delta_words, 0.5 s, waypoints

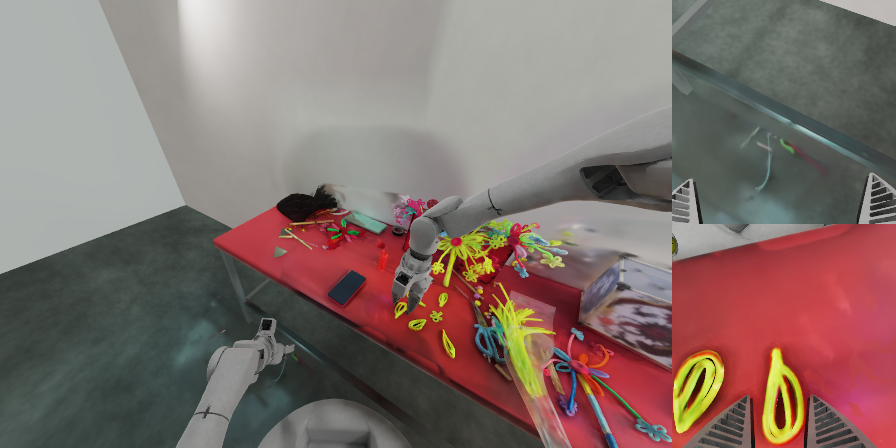R 248 624 434, 1 100 0, -72 0 69, 39. L -206 840 397, -1 87 50, 100 2 -1, 119. Base. Camera 645, 2 55 83, 100 -3 0

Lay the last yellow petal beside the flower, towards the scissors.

R left 1 down 7 away 1 tipaway 0 close 10 B500500500
